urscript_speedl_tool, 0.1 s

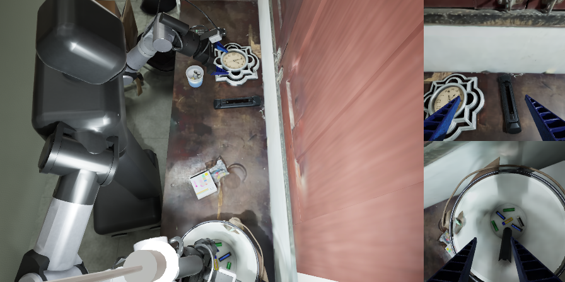R 6 826 -23, 45 89 4, -32 20 -93, 56. L 59 890 705, 84 55 1, 1 0 -100, 103. Camera 1117, 0 93 38, 100 0 0

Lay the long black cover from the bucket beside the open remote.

speedl(in_tool([-0.083, 0.039, 0.085, -0.07, -0.39, 0.05]), a=5) # right
rq_move(120) # right
speedl(in_tool([0.000, 0.000, 0.000, 0.00, 0.00, 0.00]), a=5) # left
rq_move(0) # left
